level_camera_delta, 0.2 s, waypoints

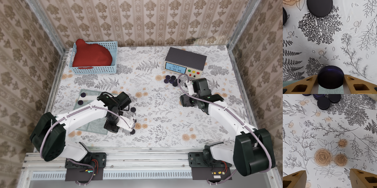R 219 854 454, -15 83 54, 96 0 26, 50. L -162 884 313, -2 100 -3, -26 -3 -96, 28. Camera 944, -3 87 49, 100 4 0

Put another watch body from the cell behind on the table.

R500500500500500500501 L518529486503491499490
